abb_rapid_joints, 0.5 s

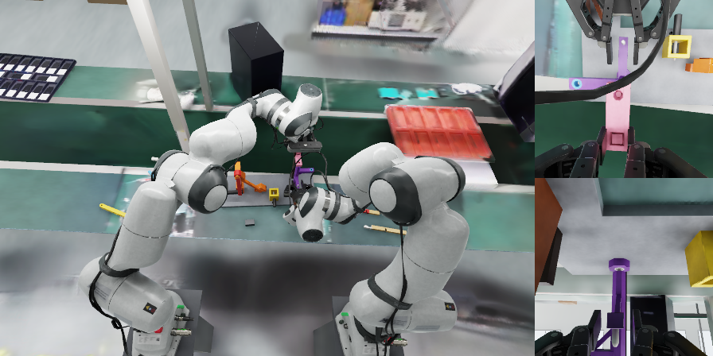R joints -3 25 30 -144 -150 127 -21, 526 -125 98, 87 8 -49, -9 100 0, 37. L joints -25 49 -21 -66 18 114 129, 611 -118 200, 4 0 -100, -8 100 0, 24. Camera -132 6 1185, 53 0 -85, 4 -100 2
T_ROB_R: MoveAbsJ [-2.8,24.9,30.4,-143.5,-149.9,127.0,-20.9], vmax, fine, tool0;
T_ROB_R: g_MoveTo 37.0;
T_ROB_L: MoveAbsJ [-25.0,48.6,-20.5,-65.6,18.4,113.6,129.3], vmax, fine, tool0;
T_ROB_L: g_MoveTo 23.9;

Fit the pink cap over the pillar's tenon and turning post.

T_ROB_R: MoveAbsJ [-3.1,18.4,33.4,-149.7,-147.0,127.1,-19.1], vmax, fine, tool0;
T_ROB_L: MoveAbsJ [-25.0,49.1,-20.5,-65.9,18.3,114.1,129.0], vmax, fine, tool0;
T_ROB_L: g_MoveTo 0.2;
